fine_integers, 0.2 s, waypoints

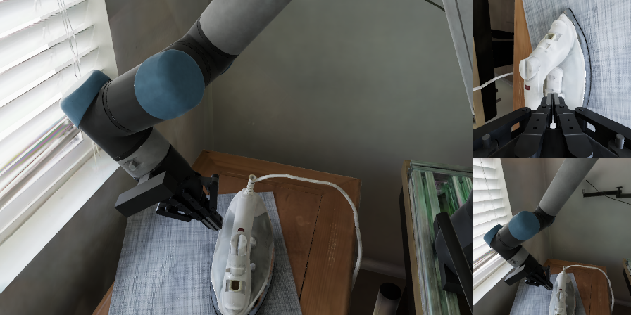R 425 24 138, -54 -18 -83, 81 14 -56, 1. Camera 245 485 621, 23 -78 -58, -96 -28 0
42473,2383,13768,-17285,-21133,7120,122

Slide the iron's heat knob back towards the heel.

42513,3137,16515,-17500,-21869,7472,12
